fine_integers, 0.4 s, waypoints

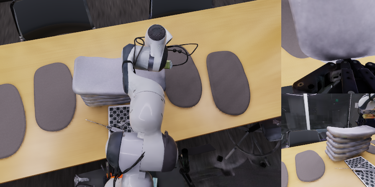R 670 -133 296, 33 -4 -94, 13 99 0, 0. Camera -5 -5 1299, 42 -5 -91, -7 -100 2
66953,-13274,29554,1882,27965,-313,0

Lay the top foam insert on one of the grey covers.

65622,-14862,30927,2131,27869,927,9
